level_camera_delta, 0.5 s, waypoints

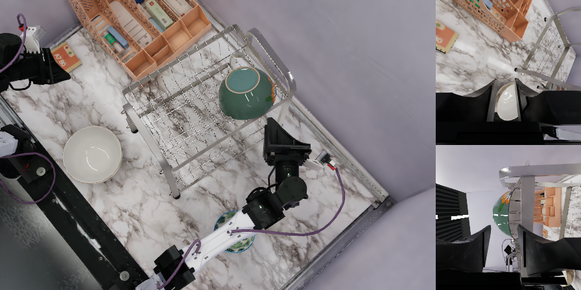R 132 1184 351, 3 2 100, -3 100 -2, 51. L -457 1351 563, 60 65 46, 80 -54 -28, 35. Camera 1592, 0 97 25, 100 0 0

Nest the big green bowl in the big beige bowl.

R482492530501500498501 L500500500500500500501
